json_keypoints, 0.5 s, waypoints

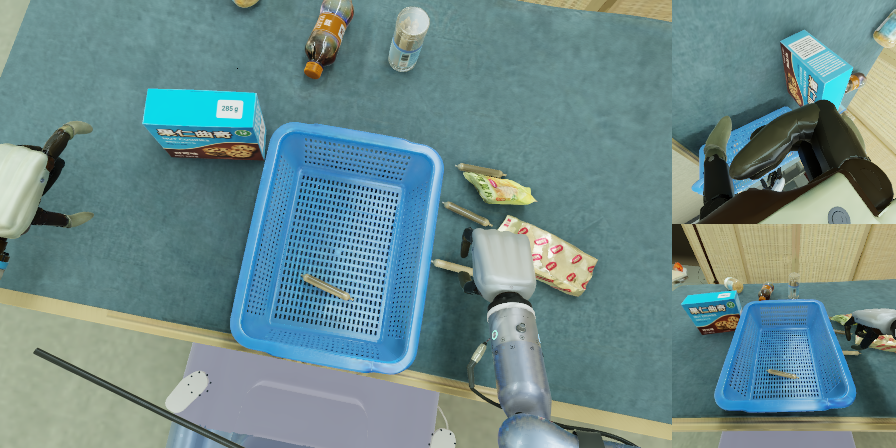R 372 -183 58, -5 51 -86, 99 10 0, 21, tips -27 101 108, -47 120 132, -43 83 84, -52 90 63, -65 85 49. L 360 367 181, 46 -52 -72, 86 4 52, 106, tips 14 67 141, 28 160 148, 27 82 90, 50 87 92, 55 81 62. Camera 223 10 805, 22 2 -97, 21 -98 3
{"right": {"points": [378.7, -244.6, 161.1, 351.9, -185.1, 58.3, 393.1, -180.8, 58.4], "thumb": [-27.4, 101.1, 107.9], "index": [-47.3, 119.8, 132.3], "middle": [-43.1, 83.3, 83.8], "ring": [-52.4, 89.7, 63.4], "little": [-64.8, 85.2, 49.4]}, "left": {"points": [304.4, 429.6, 267.3, 413.6, 370.0, 213.5, 305.8, 364.6, 148.3], "thumb": [14.1, 66.6, 140.7], "index": [28.4, 160.1, 148.0], "middle": [27.3, 81.5, 90.2], "ring": [49.9, 86.7, 91.7], "little": [54.7, 80.6, 62.3]}}

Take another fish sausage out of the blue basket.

{"right": {"points": [398.9, -196.6, 230.0, 352.0, -130.6, 137.7, 400.9, -113.7, 139.5], "thumb": [-28.0, 100.6, 108.9], "index": [-47.4, 120.5, 132.5]}}
